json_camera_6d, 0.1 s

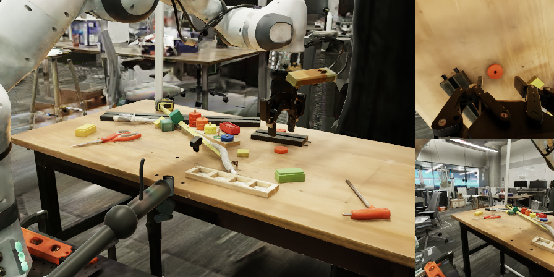R 196 -18 1313, 0 95 31, -82 17 -54, 60. Camera 437, 0 -95 -30
{"arm": {"position": [0.196, -0.018, 1.313], "rotation": [0.567, 0.254, -0.784, -0.824, 0.174, -0.539], "gripper": 0.060}}

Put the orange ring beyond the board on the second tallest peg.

{"arm": {"position": [0.196, -0.012, 1.313], "rotation": [0.565, 0.252, -0.786, -0.825, 0.170, -0.538], "gripper": 0.059}}
